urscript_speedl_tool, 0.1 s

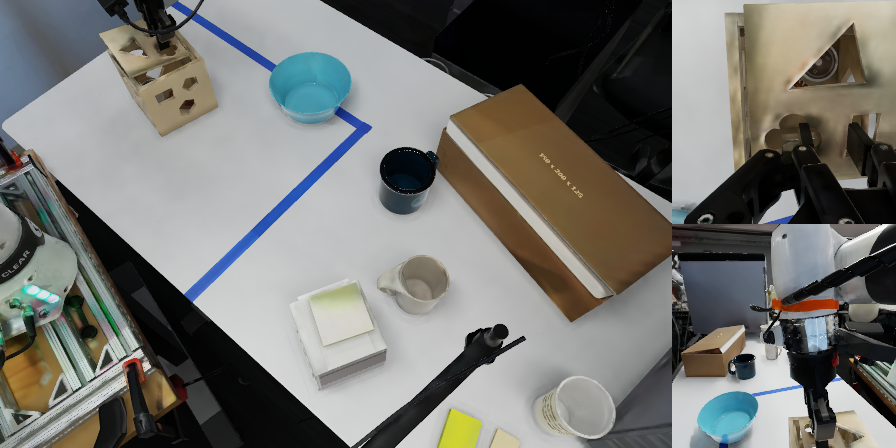R -345 669 750, -15 99 2, -60 -11 80, 32. Camera 842, 0 89 46, 100 0 0

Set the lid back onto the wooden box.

speedl(in_tool([0.000, 0.000, 0.000, 0.00, 0.00, 0.00]), a=5)
rq_move(254)
